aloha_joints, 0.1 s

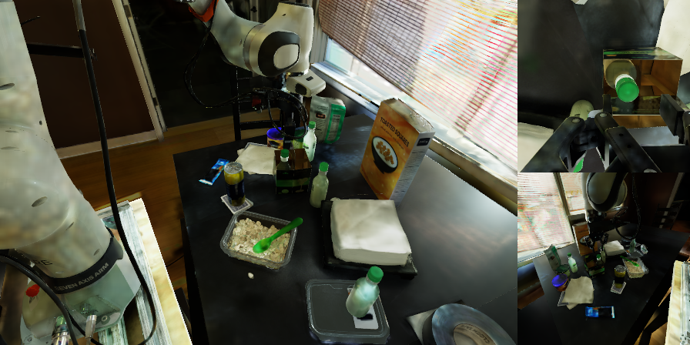R joints 10 14 2 -125 0 139 41, 547 112 208, 0 2 -100, 49 87 2, 50. Camera 151 -395 629, 39 65 -65, 85 -52 -1
[0.170, 0.236, 0.027, -2.189, 0.004, 2.434, 0.720, 0.57]

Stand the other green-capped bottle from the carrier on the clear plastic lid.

[0.181, 0.246, 0.021, -2.179, -0.022, 2.425, 0.748, 0.58]
